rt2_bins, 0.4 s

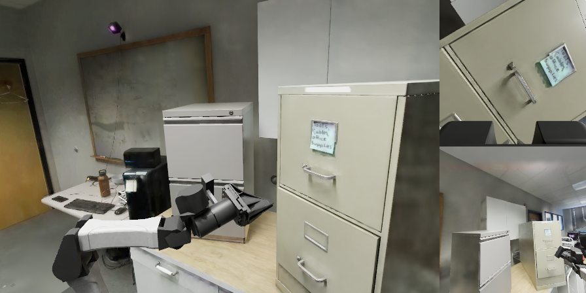R 291 -345 473, 85 -48 23, -42 -33 85, 9. Camera -272 -566 779, 82 53 -23, 53 -84 -5

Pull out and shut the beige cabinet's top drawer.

0 149 110 135 128 127 125 218
